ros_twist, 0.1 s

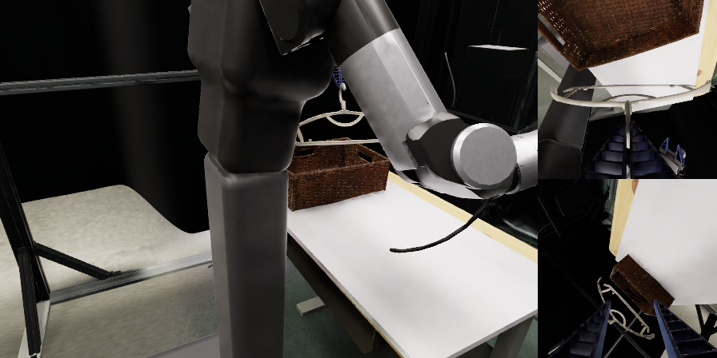R 429 -224 288, 32 73 -61, -70 -26 -67, 56. L 374 279 370, -13 -44 -89, 95 -33 2, 6. Camera -300 -676 594, 37 82 -43, 91 -41 0

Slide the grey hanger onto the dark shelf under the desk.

right_twist: {linear: {x: 0.015, y: -0.012, z: 0.013}, angular: {x: 0.24, y: 0.22, z: -0.15}}
right_gripper: {position: 0.055}
left_twist: {linear: {x: 0.006, y: -0.114, z: -0.005}, angular: {x: -0.27, y: -0.01, z: -0.09}}
left_gripper: {position: 0.000}
